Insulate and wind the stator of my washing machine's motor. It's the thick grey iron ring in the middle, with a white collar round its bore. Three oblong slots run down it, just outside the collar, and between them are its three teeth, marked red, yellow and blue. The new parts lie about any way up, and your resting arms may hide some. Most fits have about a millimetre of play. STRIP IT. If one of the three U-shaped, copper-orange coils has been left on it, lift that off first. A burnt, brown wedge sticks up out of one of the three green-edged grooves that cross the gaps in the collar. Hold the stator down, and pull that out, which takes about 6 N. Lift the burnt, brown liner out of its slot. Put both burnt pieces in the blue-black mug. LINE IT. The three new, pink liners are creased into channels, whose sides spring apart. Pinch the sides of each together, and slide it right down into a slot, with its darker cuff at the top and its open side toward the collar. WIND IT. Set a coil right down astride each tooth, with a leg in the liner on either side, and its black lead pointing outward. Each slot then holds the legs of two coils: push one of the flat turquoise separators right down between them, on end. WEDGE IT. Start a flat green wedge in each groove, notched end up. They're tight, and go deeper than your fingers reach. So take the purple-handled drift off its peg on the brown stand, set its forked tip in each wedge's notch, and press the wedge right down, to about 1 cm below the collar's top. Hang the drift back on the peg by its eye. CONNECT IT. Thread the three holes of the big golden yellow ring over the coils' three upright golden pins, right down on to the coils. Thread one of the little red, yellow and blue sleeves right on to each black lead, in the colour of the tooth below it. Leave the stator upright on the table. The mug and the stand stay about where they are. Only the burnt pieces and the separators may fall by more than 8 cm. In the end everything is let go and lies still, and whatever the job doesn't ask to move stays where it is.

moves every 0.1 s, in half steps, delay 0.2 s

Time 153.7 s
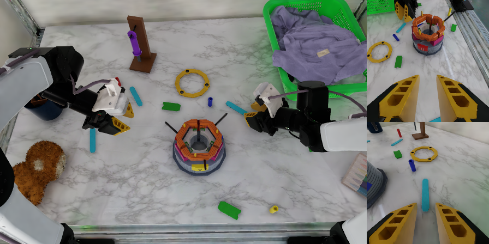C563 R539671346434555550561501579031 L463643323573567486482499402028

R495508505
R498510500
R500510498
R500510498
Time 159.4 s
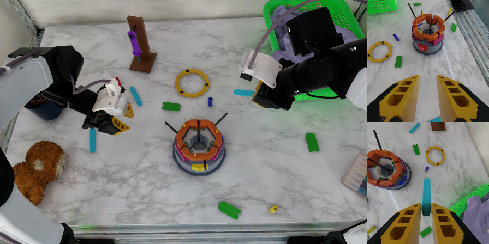C563 R536627336466589531531479593015 L463643323573567486482499402028

R472482457522426427490
R467476465527422432490
R463470472532420435490
R458468477534416437490
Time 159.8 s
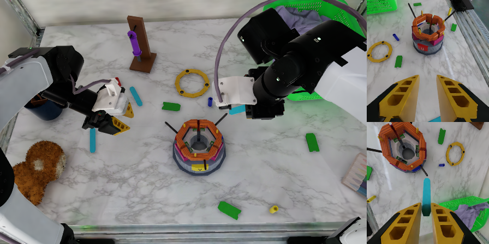C563 R529629325491597522483476596015 L463643323573567486482499402028

R454470478534414437490
R449474473532416441490
R446478470529420446490
R458486477520436454490
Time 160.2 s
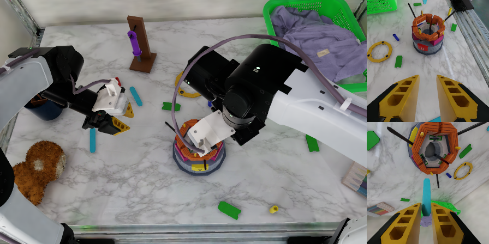C563 R520630316513594531434485574015 L463643323573567486482499402028

R469494489514452462490
R479496509508474473490
R484498518506486482490
R487486522507494496490
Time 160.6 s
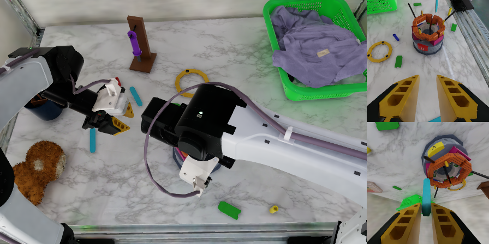C563 R514634309527588538414505551015 L463643323573567486482499402028

R490478517509496504490
R489472515510496508490
R489470515511496510490
R487470515511496510490
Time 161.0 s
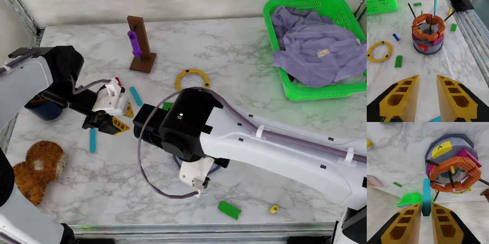C563 R514636310532587537414511549015 L463643323573567486482499402028

R487472513511496510490
R489474513509498510490
R492480508506498509490
R493484506506500509490
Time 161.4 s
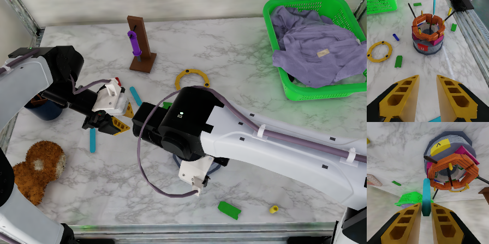C563 R513635311531586540413509548015 L463643323573567486482499402028

R495486503504500509490
R495488503504500509490
R495490503504500507490
R496496501
